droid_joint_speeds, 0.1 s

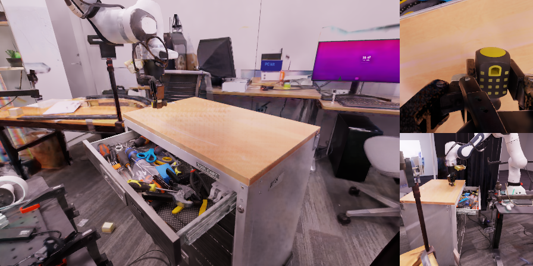R joints 3 22 14 -108 -6 128 40, 602 180 73, 0 0 -100, 33 94 -1, 29. Camera 181 -481 280, 64 65 -40, 71 -71 -2

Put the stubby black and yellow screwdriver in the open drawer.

[0.01, -0.24, 0.13, -0.46, 0.01, 0.22, -0.04, 1.00]
